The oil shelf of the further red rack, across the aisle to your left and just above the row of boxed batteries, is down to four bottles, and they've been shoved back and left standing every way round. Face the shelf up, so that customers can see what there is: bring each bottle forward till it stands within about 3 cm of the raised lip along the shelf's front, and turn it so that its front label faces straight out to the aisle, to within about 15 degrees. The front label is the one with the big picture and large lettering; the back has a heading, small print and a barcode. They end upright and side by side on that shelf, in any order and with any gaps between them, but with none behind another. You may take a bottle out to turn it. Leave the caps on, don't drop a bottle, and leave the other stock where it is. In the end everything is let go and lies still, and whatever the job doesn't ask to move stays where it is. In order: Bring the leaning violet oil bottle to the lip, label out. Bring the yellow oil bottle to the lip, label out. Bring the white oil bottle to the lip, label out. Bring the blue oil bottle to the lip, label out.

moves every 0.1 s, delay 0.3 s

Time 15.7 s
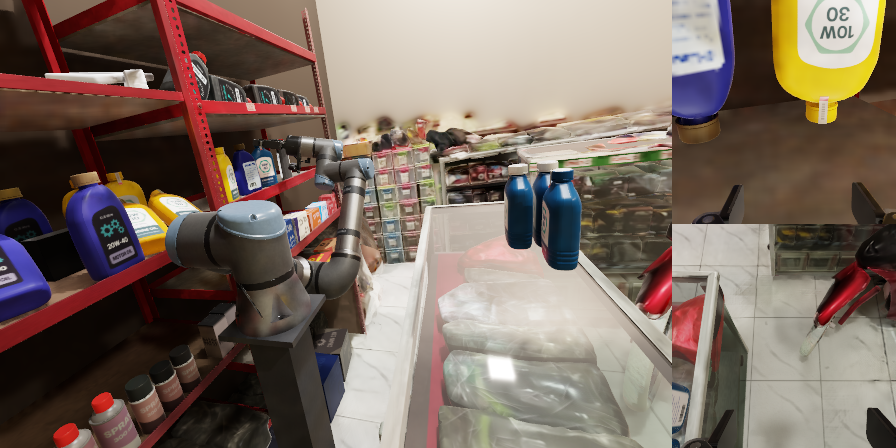C517 R685487409517588544595498468088 L420497546403474500500500400075

L489499520
L490499518
L491499517
L492500514
L493500512
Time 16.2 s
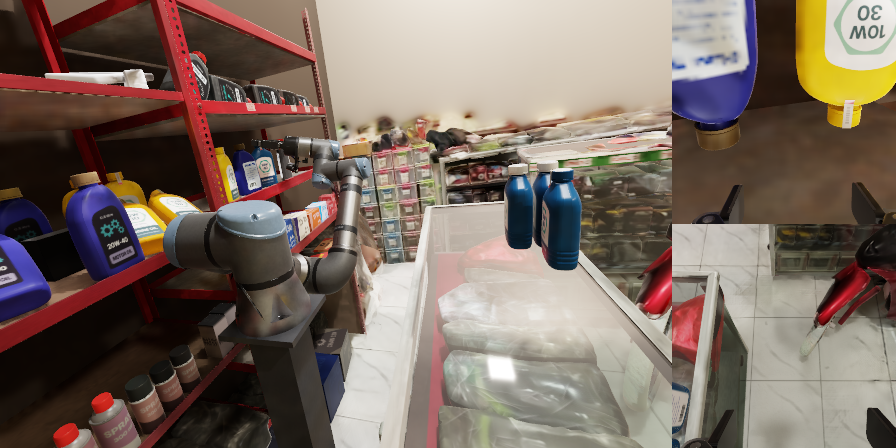C517 R685487409517588544595498468088 L416497552403474499501500400075

L494499511
L494499510
L494499510
L494499509
L495499509
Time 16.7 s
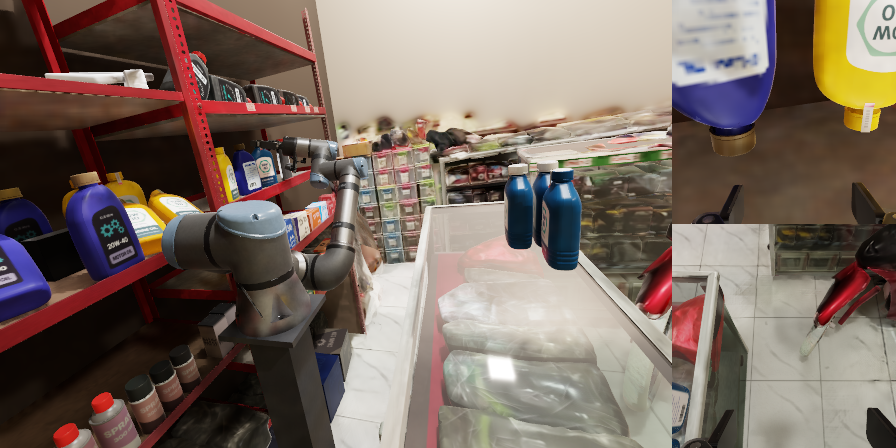C517 R685487409517588544595498468088 L414498556403474499501500400075

L495499508
L496499507
L496499506
L497499505
L497499505
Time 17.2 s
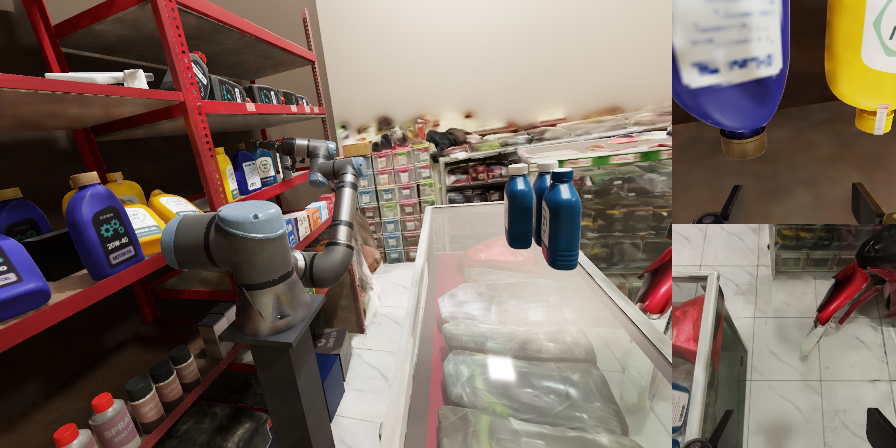C517 R685487409517588544595498468088 L413498558403474499501500400075

L497499504
L497499504
L497499504
L497499504
L497499504
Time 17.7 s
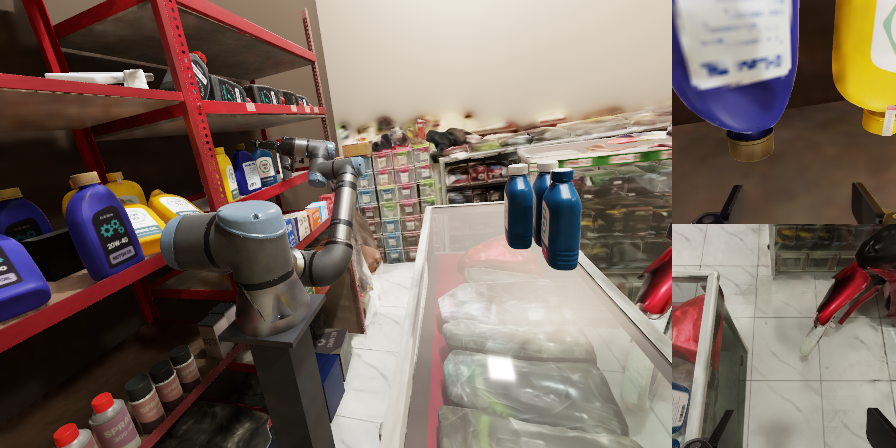C517 R685487409517588544595498468088 L412498560403474499501500400075

L497499504
L498499503
L498499503
L498499503
L497499504
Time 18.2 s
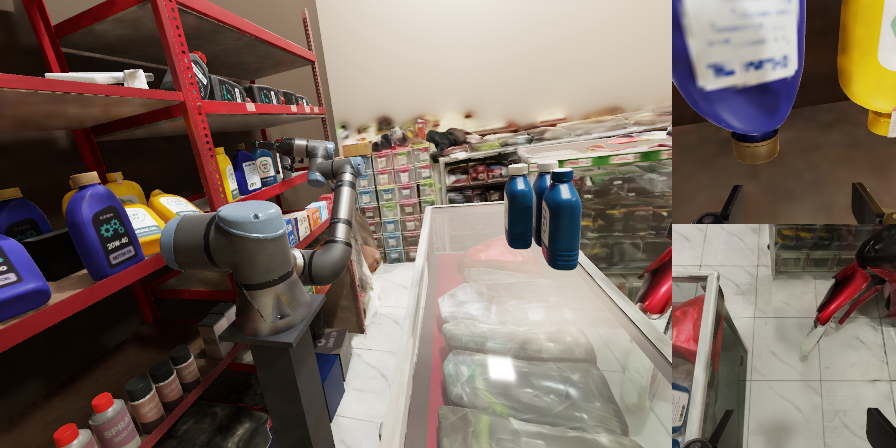C517 R685487409517588544595498468088 L412498561403474499501500400075

L498499503
L498499502
L499499501
hold
hold
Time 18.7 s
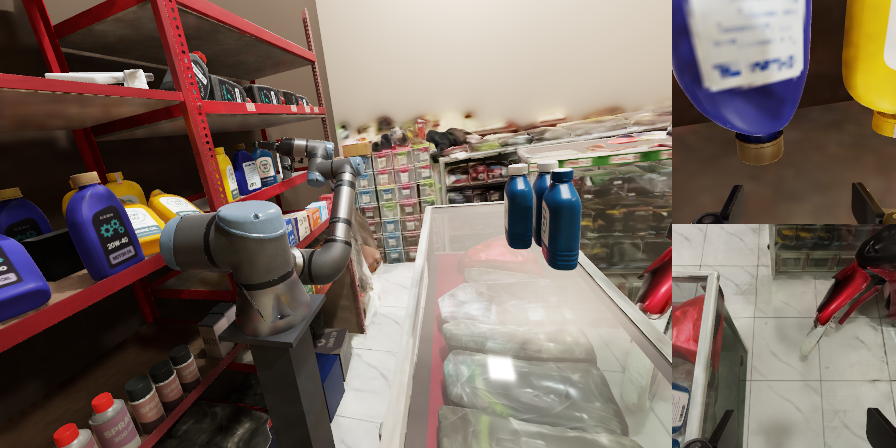C517 R685487409517588544595498468088 L411498562403474499501500400075

L499497500
L499496500
L496496505500499500500
L493496510
L490497515500498500500
L488498517
L487498519
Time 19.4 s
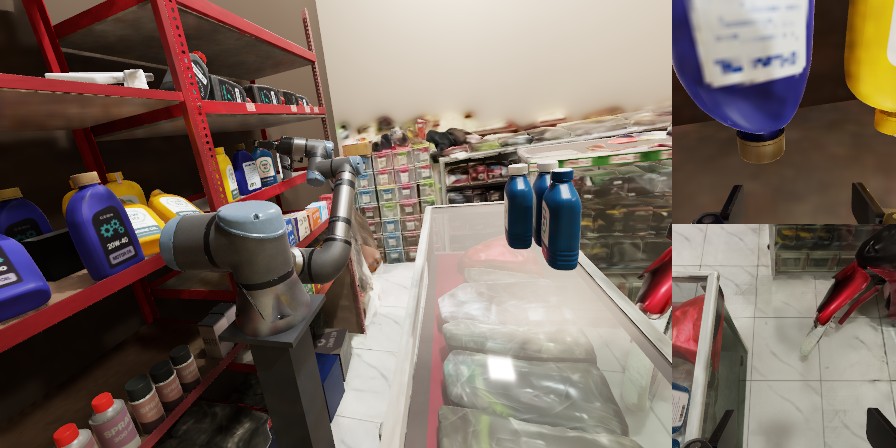C517 R685487409517588544595498468088 L410497563403474499501500400075

L488499519
L485499515500498500500
L482500510
L480500506
L479500503
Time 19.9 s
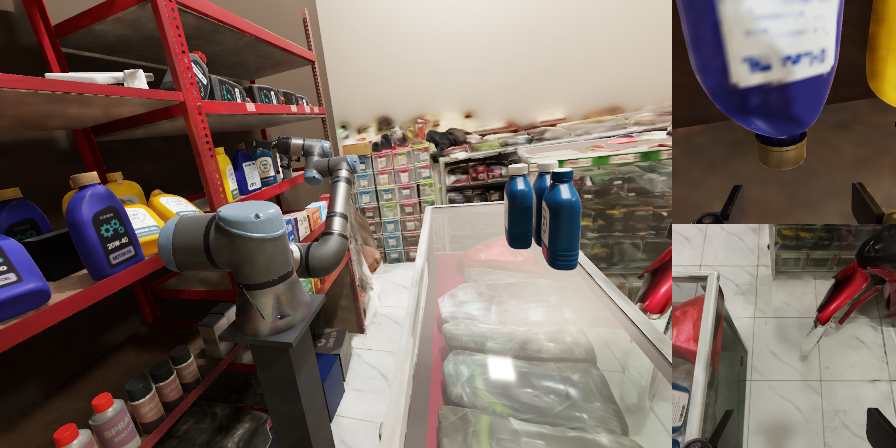C517 R685487409517588544595498468088 L407496568403474497503500400075

L480500502
L482500502500499500500
L486500501
L488499500
L489500500
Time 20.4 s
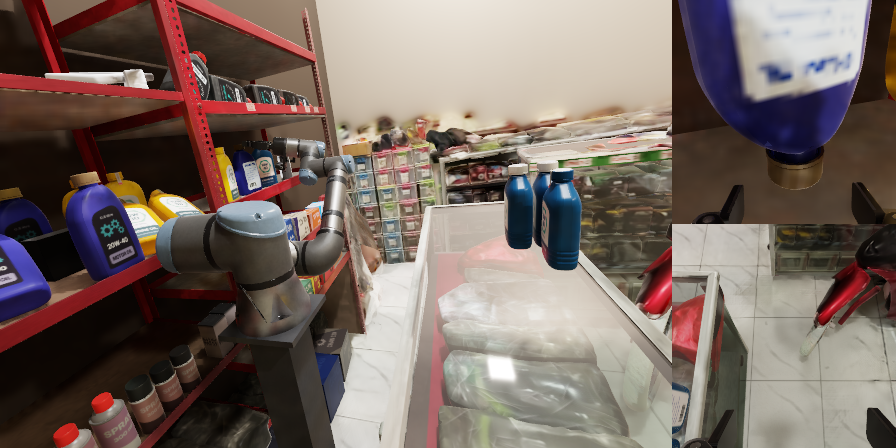C517 R685487409517588544595498468088 L401496570403474496504500400075

L489500500
L489500500500499500500
L489500499
L490500499
L491500500
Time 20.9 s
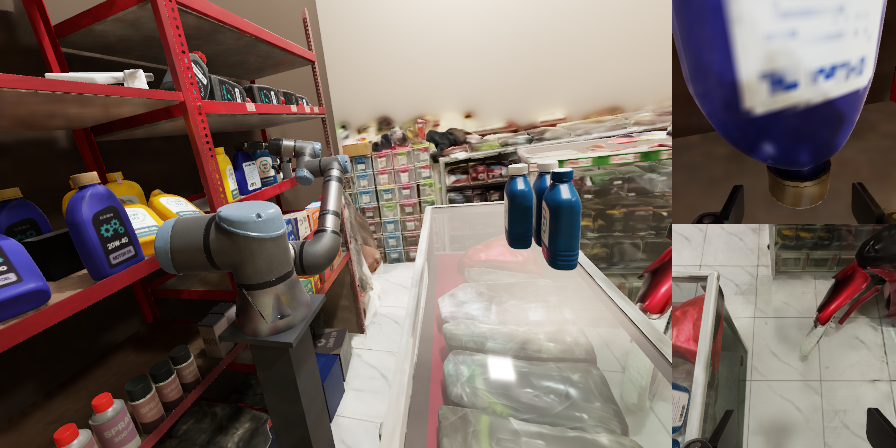C517 R685487409517588544595498468088 L397496570403474495505500400075

L492500500
L493500500
L495500500499499500460
L497499499500499500460
L498499499500500500460
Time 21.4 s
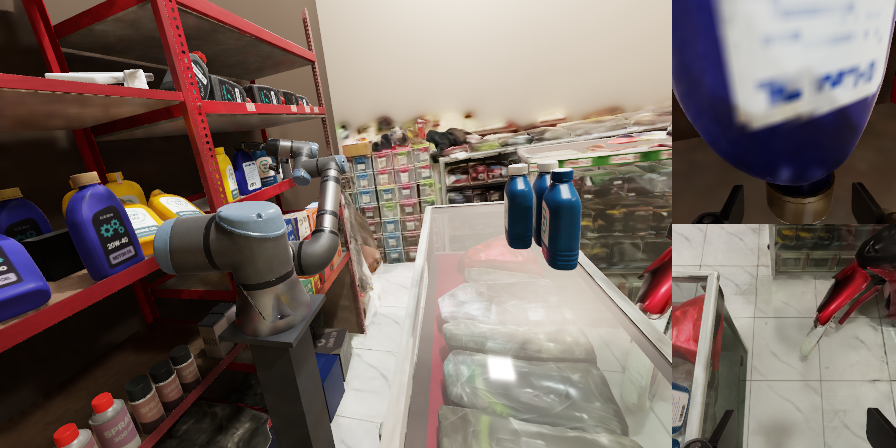C517 R685487409517588544595498468088 L394496570403474495505501400075

hold
L499500500500500501460
L499500500500500500460
L499498499500500500460
L500497499500500500460
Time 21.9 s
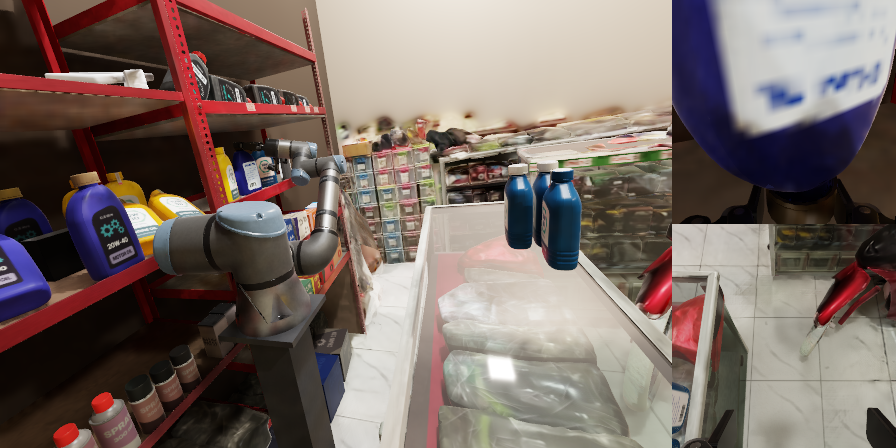C517 R685487409517588544595498468088 L393496570403474494506500400044

L500493499500500500460
L500489500
L500489500
L500490500
L500494500
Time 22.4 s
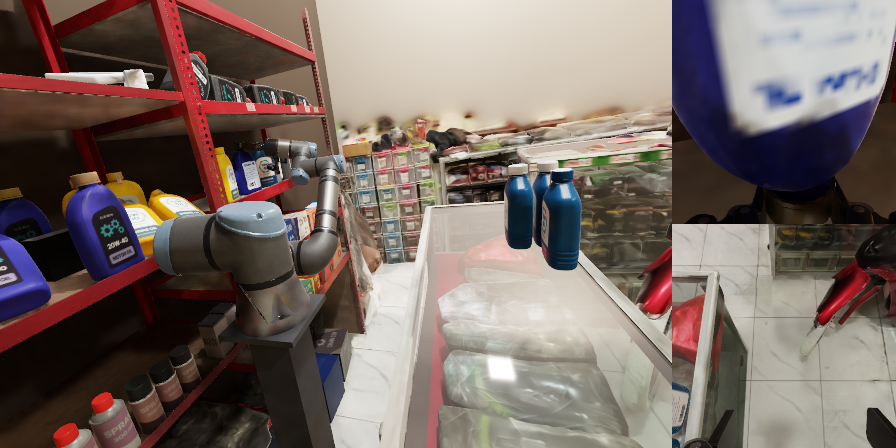C517 R685487409517588544595498468088 L393495570404474494506500400044

L500496500
L500498500
hold
hold
hold
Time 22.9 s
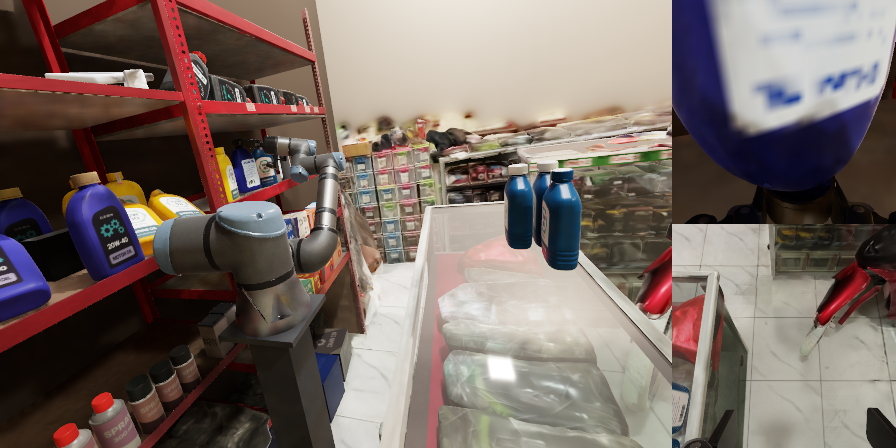C517 R685487409517588544595498468088 L393493570404474494506500400044

hold
L501501499500502500490
L503501499500504500490
L507501498500512500490
L512502498499520500490
L514501498499524501490
L513503496499523500490
L513504495500523500490
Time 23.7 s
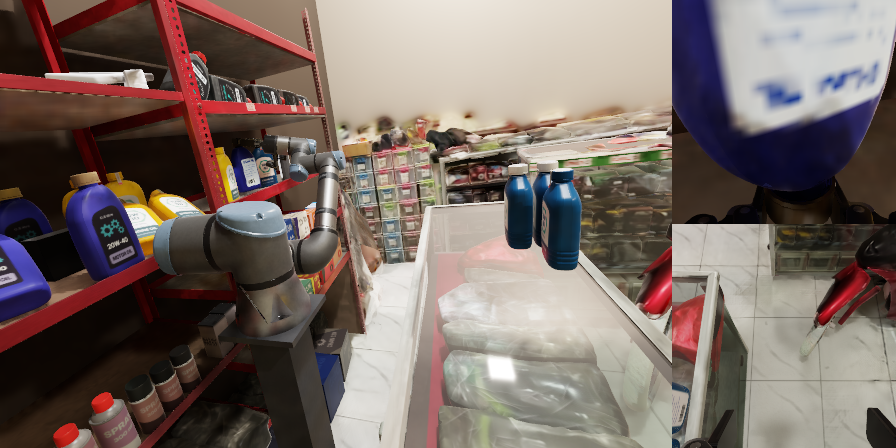C517 R685487409517588544595498468088 L394492570403474498502501400044

L511505495500520499490
L513505494500523499490
L513503495500523500490
L512501494500521500490
L514501493500525500490
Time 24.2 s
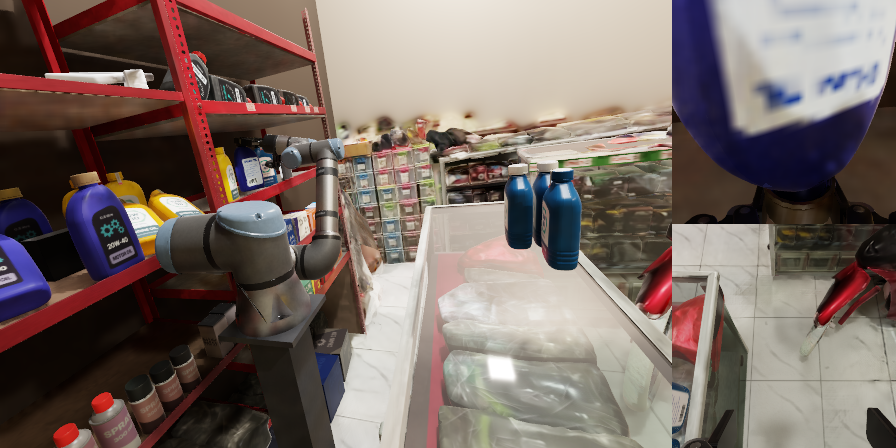C517 R685487409517588544595498468088 L397492569406474520479500402044

L516500493500529500490
L518501493500532499490
L519502494500534499490
L518503495499536499490
L516504497499536499490
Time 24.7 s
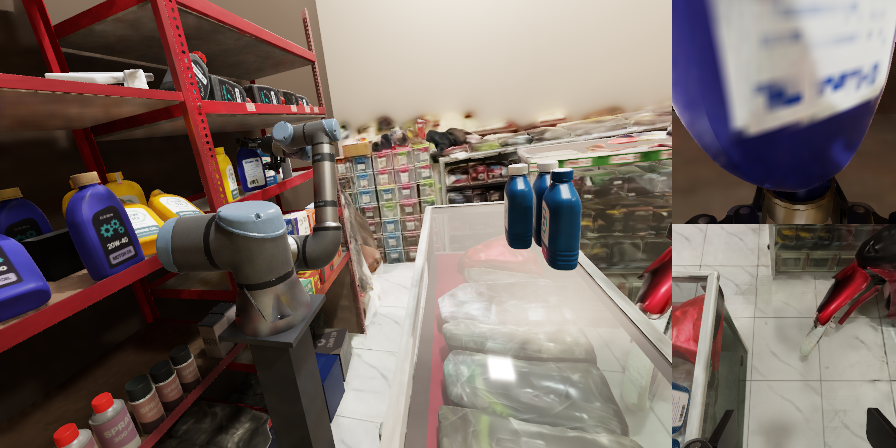C517 R685487409517588544595498468088 L401493568413473541457500410044

L513505498499536499490
L511506499499535499490
L508507500499527499490
L505507500500518499490
L503507500500510499490
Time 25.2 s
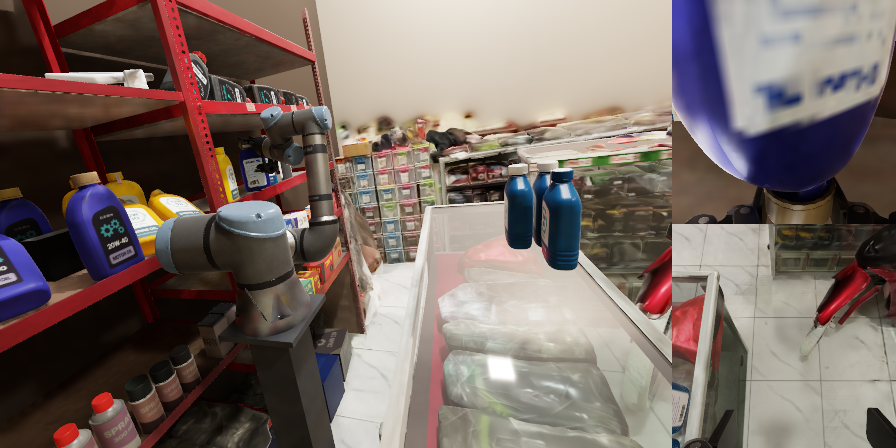C517 R685487409517588544595498468088 L406493567436473572425500434044

L502507501500505499490
L501506501
L501504501
L501503501500501500531
L500502500500500500531
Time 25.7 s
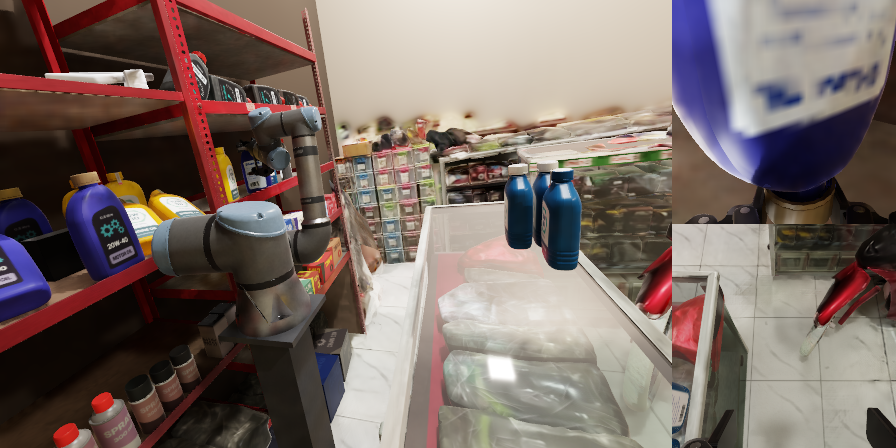C517 R685487409517588544595498468088 L407495567448474581416501446044

L500502500500500500531
L500501500500500500531
L499500500500493500527
L499500500500487500513
L498500500499479500500
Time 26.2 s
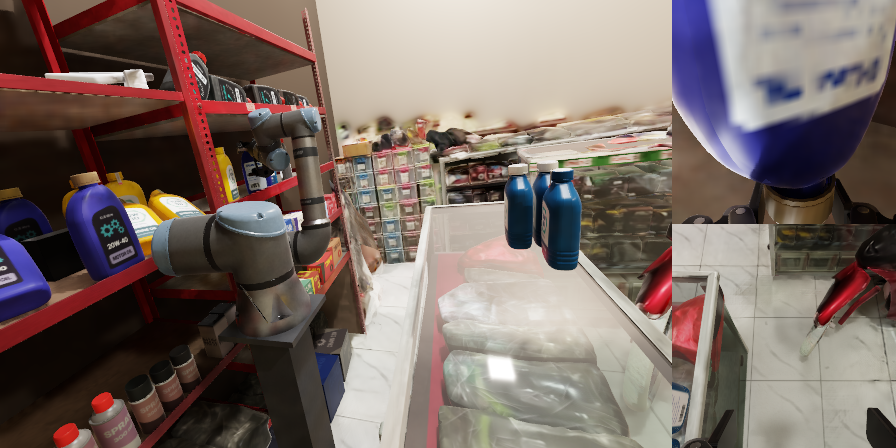C517 R685487409517588544595498468088 L408496566448474581416501446062

L498501499499473500500
L498501498499469500500
L498501497499467500500
L499503496499466500500
L499503496499466499500
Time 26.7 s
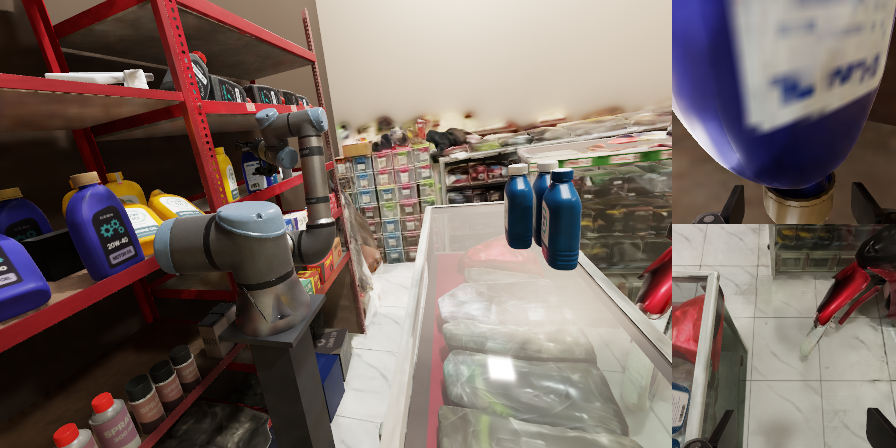C517 R685487409517588544595498468088 L407495566436474572425501434075

L500504496499466499500
L501503498499470499500
L500505497499474498500
L500503498499476498500
L500504496499479498500
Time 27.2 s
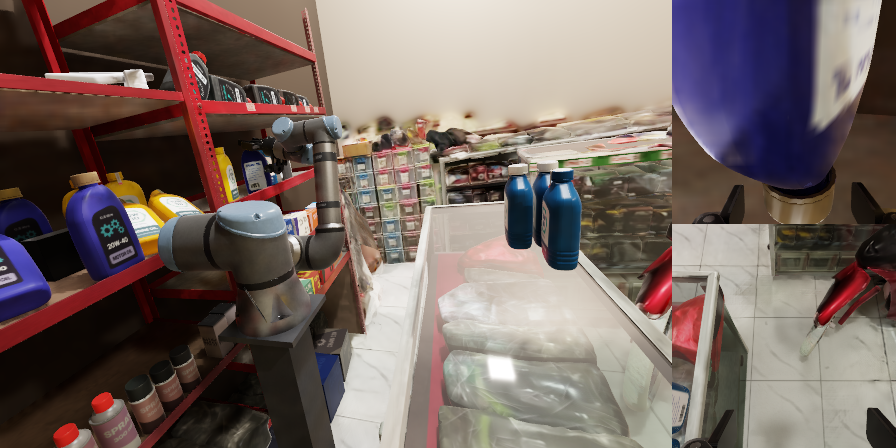C517 R685487409517588544595498468088 L406495565414472544455500411075

L499504495499475498500
L500503495499475499500
L500505494499476499500
L499505493500472499500
L499506492500468499500
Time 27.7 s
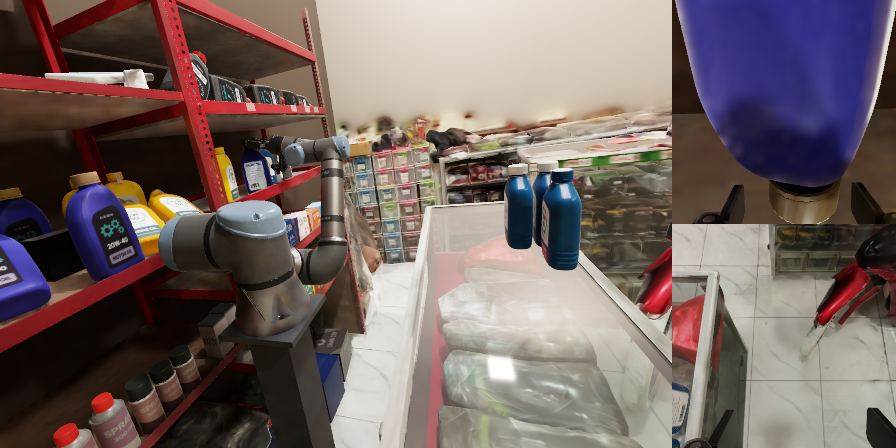C517 R685487409517588544595498468088 L406495565407473525474501403075

L499507492500465499500
L499506491500462499500
L500506490500461498500
L500506490500460498500
L501506490500461498500
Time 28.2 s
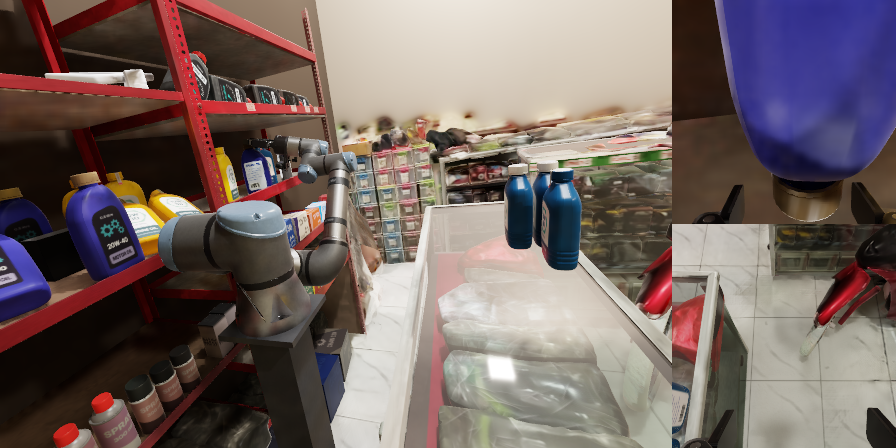C517 R685487409517588544595498468088 L406494565404472500500501400075

L501505491500462498500
L502503492500464499500
L501502493500473499460
L501501494500482499460
L500500495500490499460
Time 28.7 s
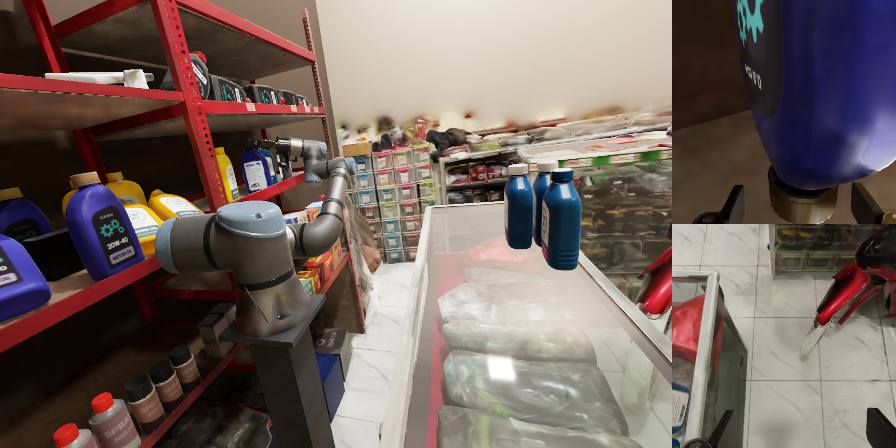C517 R685487409517588544595498468088 L406496563412473462540500408075

L500499497500495500490
L499498498500498500460
L499498499500499500460
L499496499500499500460
L499494499500500500460
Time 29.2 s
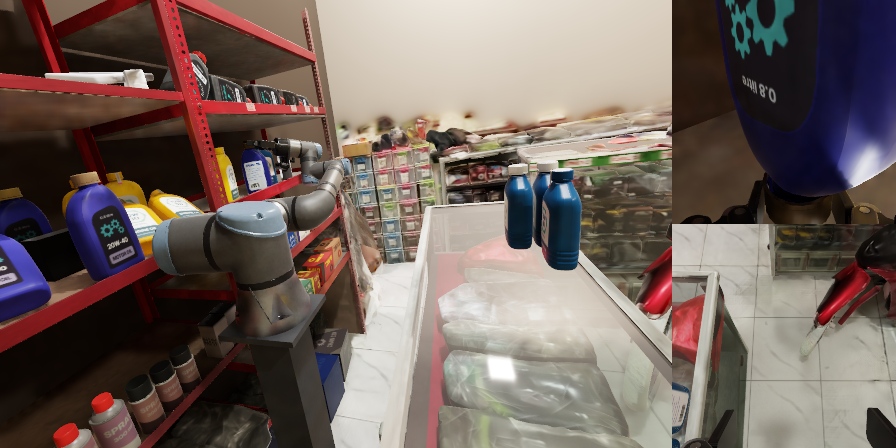C517 R685487409517588544595498468088 L406497561418474449553500415046

L500490500500500500460
L500487500
L500488500
L500491500
L500494500
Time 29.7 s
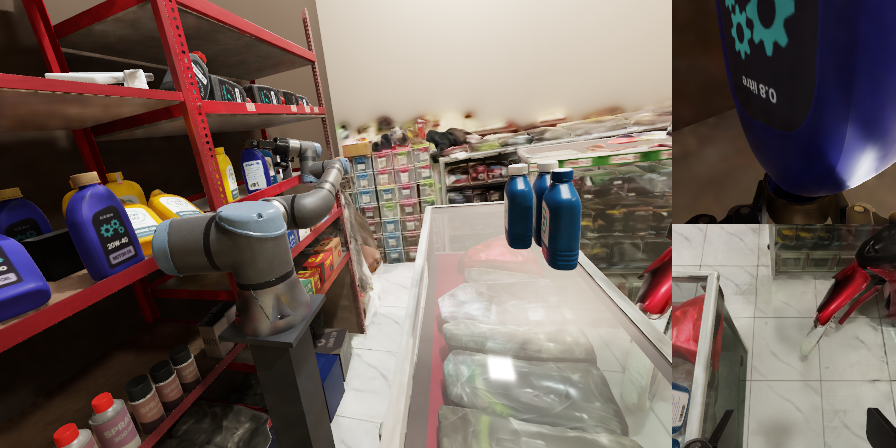C517 R685487409517588544595498468088 L406495561419474448554500416044

L500496501
L500497500
L501498500
hold
hold
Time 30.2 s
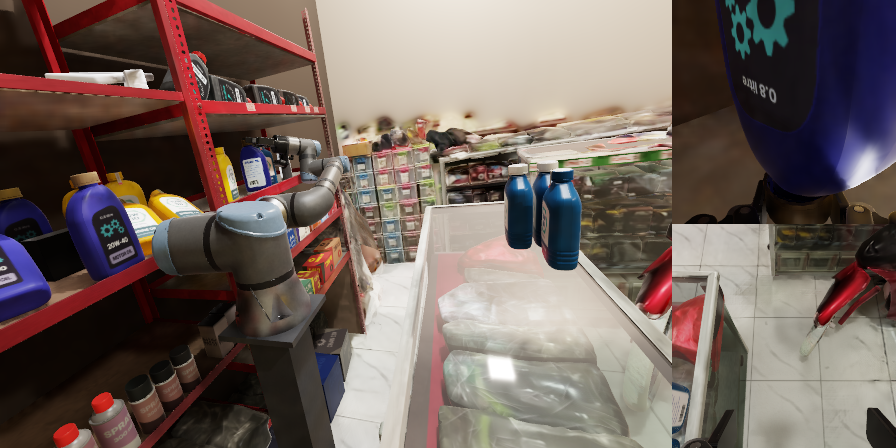C517 R685487409517588544595498468088 L406493561419474448554500416044

hold
L501502501
L500502501
L500502501
hold
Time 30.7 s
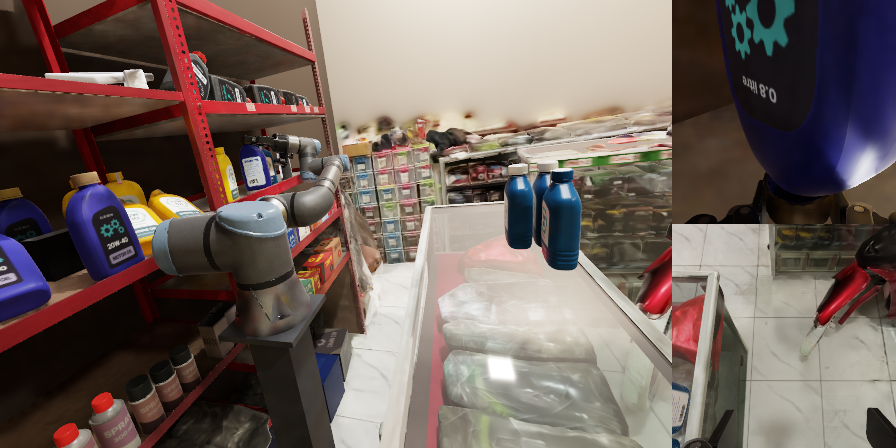C517 R685487409517588544595498468088 L406493561419474448554500416044

hold
hold
hold
hold
hold
hold
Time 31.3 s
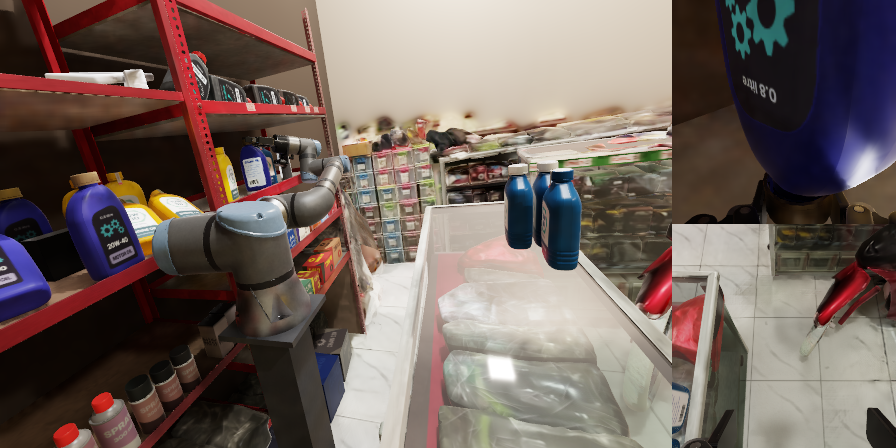C517 R685487409517588544595498468088 L406493561419474448554500416044

L500498499
L499498500500506500490
L499498501500511500490
L499500502500520500490
L500502504500526500490
L499503504500530500490
L499503503500533500490
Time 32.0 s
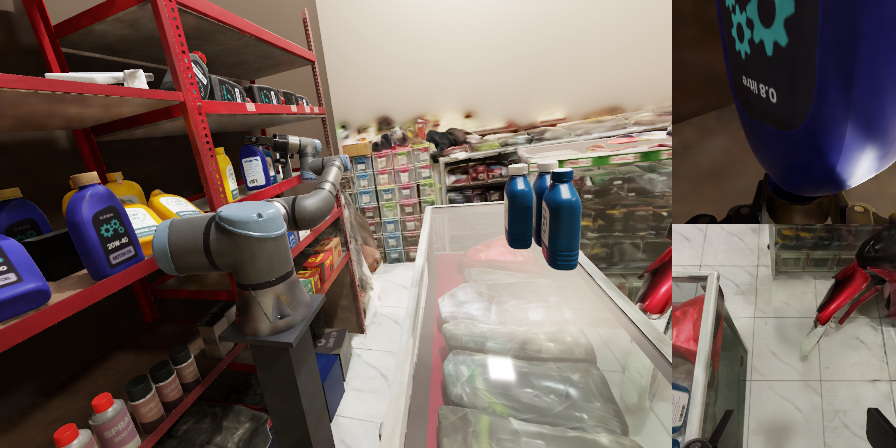C517 R685487409517588544595498468088 L406492561416474453549500413044

L500504503500534500490
L500504503500535500490
L501504503500535499490
L501505503499535499490
L501505503499535499490
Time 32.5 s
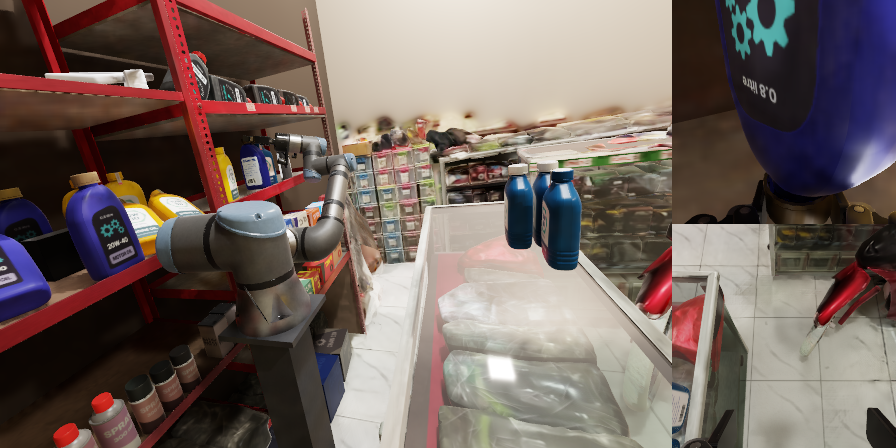C517 R685487409517588544595498468088 L405492563405473482518501402044

L502505503499531499490
L501507500499527499490
L502507500500526499490
L502508498500522499490
L503507498500526499490
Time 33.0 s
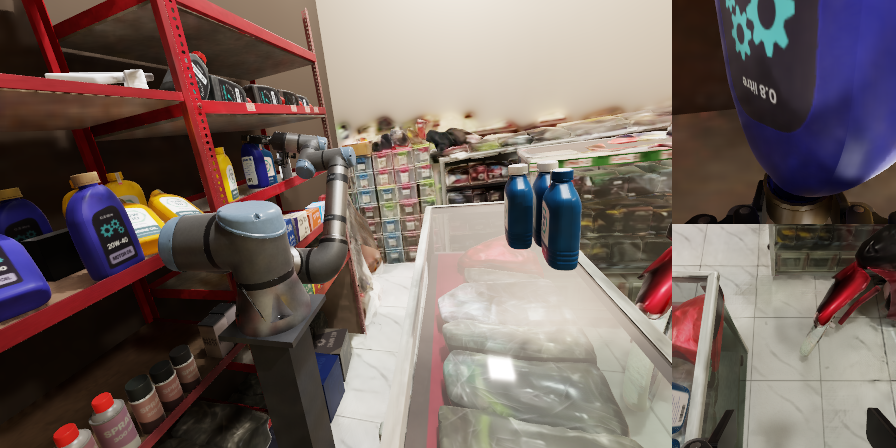C517 R685487409517588544595498468088 L406491565405473514485500401044

L505504497500526499490
L505504496500525499490
L508504495500529499490
L512503494500532499490
L516503493499536499490
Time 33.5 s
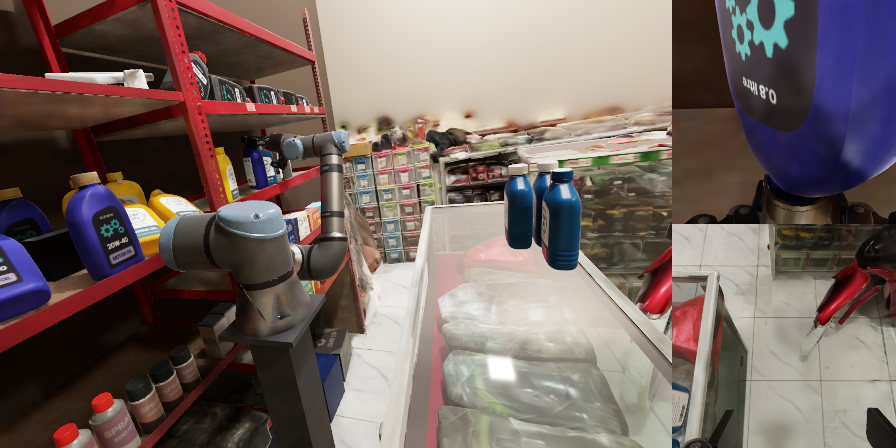C517 R685487409517588544595498468088 L407492565410473534465500406044

L519503492499538498490
L521504492499539498490
L517505493499532498490
L516506494499529498490
L515505494499525498490
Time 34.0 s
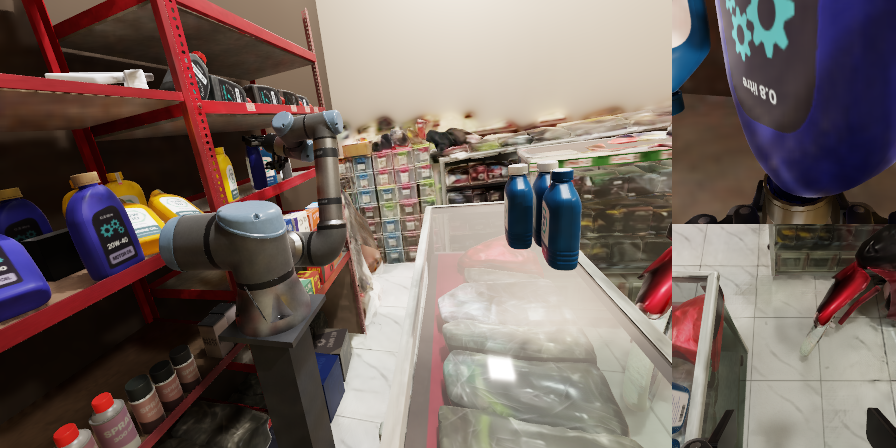C517 R685487409517588544595498468088 L410492564425472559438500421044

L514504495499523499490
L514503495499522499490
L513503495500520499490
L512503495500518500490
L510503496500517500490
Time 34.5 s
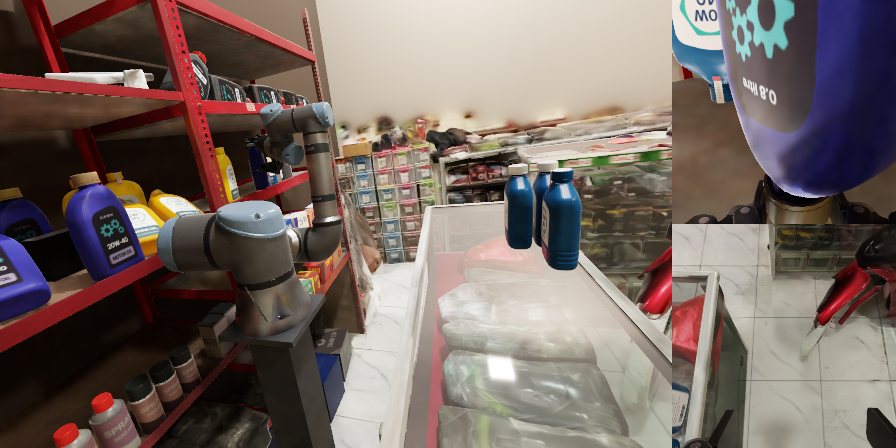C517 R685487409517588544595498468088 L415493563444474579418500442044

L508503496500514500490
L507504497500512500490
L507505498500511500490
L506505498500510500490
L506505498500509500490
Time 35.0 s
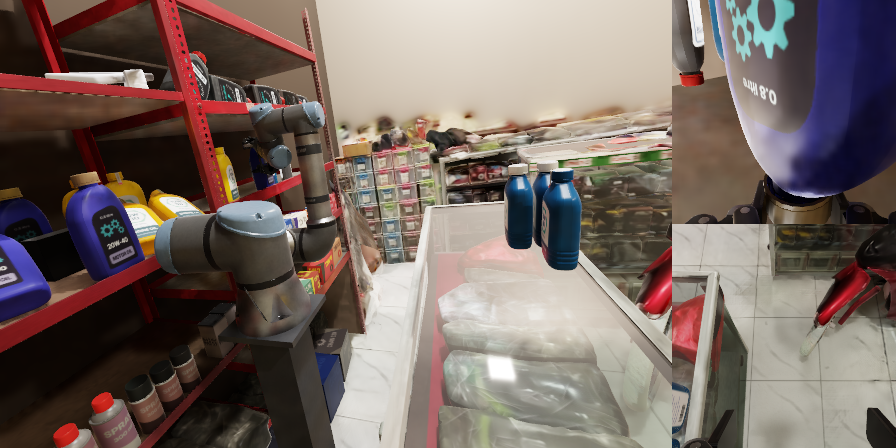C517 R685487409517588544595498468088 L418493561459474587409500458044

L505504498500508500490
L505504498500507500490
L504504499500507500490
L504504499500506500490
L504504499500506500490
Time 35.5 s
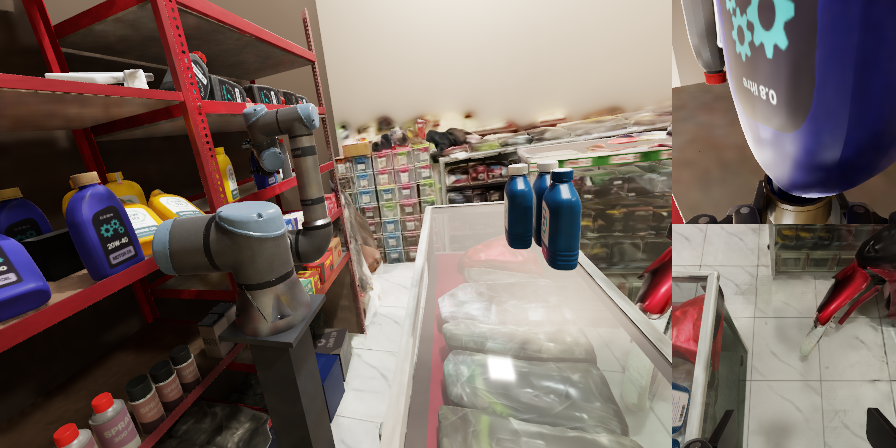C517 R685487409517588544595498468088 L420494561468474591406500466044

L503504499500505500490
L502504499500504500490
L501505500
L501505500
L501506500
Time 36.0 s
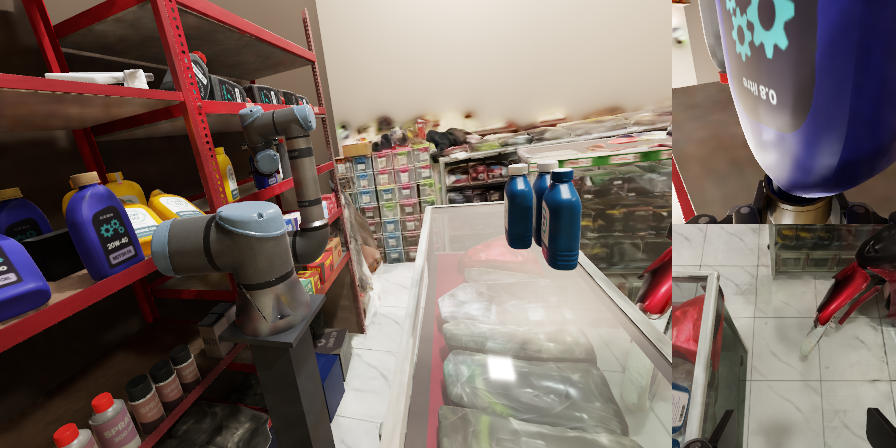C517 R685487409517588544595498468088 L421495560473474593404500472044

L500505500
L500505500
L500504500
L500504500
L500503500
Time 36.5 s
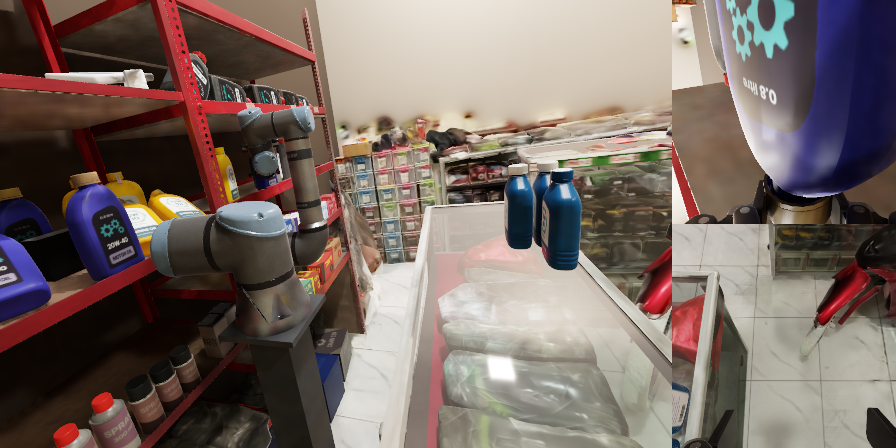C517 R685487409517588544595498468088 L422496560475474593404500474044

L500502500
hold
hold
hold
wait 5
L500500500500500500532
